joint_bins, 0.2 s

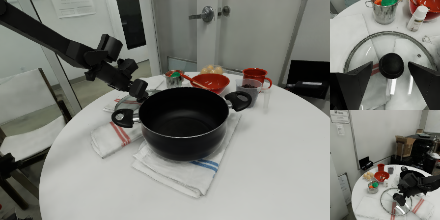R joints 16 154 109 -4 8 8, 613 149 71, 67 5 -74, 8 -100 0, 67. Camera 332 -360 351, 51 66 -55, 74 -66 -11

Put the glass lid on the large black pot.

128 131 131 128 128 128 195
